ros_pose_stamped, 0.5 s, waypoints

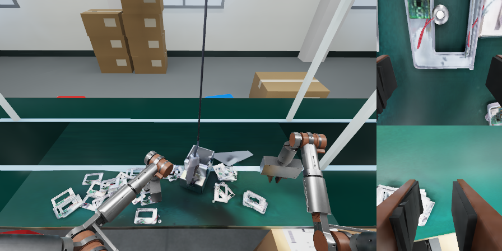R 618 -398 128, 7 -8 -99, -18 -98 6, 23. L 593 152 47, 6 4 -100, 98 21 6, 71. Base. Camera 153 1 865, 75 0 -66, 0 -100 0
right_pose: {position: {x: 0.6181, y: -0.3981, z: 0.1279}, orientation: {x: 0.995, y: -0.090, z: 0.040, w: 0.035}}
right_gripper: {position: 0.0228}
left_pose: {position: {x: 0.5934, y: 0.1516, z: 0.0471}, orientation: {x: 0.627, y: 0.778, z: 0.034, w: 0.008}}
left_gripper: {position: 0.0712}
base: {forward: 0.0000, left: 0.0000, turn_left: 0.000}

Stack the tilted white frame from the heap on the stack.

right_pose: {position: {x: 0.6174, y: -0.3981, z: 0.1274}, orientation: {x: 0.995, y: -0.089, z: 0.041, w: 0.036}}
left_pose: {position: {x: 0.5954, y: 0.1536, z: 0.0411}, orientation: {x: 0.627, y: 0.778, z: 0.034, w: 0.008}}
left_gripper: {position: 0.0719}
